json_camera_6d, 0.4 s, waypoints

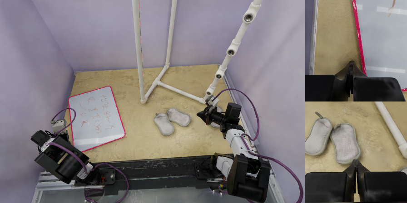R 256 68 907, -65 -35 68, 72 -58 39, 0. L -479 236 931, -13 -6 99, 98 -16 11, 0. Camera 915, -2 -56 -83
{"right": {"position": [0.256, 0.068, 0.907], "rotation": [-0.252, -0.741, -0.623, 0.717, -0.575, 0.394], "gripper": 0.000}, "left": {"position": [-0.479, 0.236, 0.931], "rotation": [-0.155, -0.985, -0.083, 0.980, -0.163, 0.115], "gripper": 0.000}}

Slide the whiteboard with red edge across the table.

{"right": {"position": [0.256, 0.069, 0.907], "rotation": [-0.252, -0.742, -0.622, 0.716, -0.575, 0.395], "gripper": 0.000}, "left": {"position": [-0.401, 0.252, 0.940], "rotation": [-0.309, -0.951, -0.019, 0.948, -0.309, 0.073], "gripper": 0.000}}
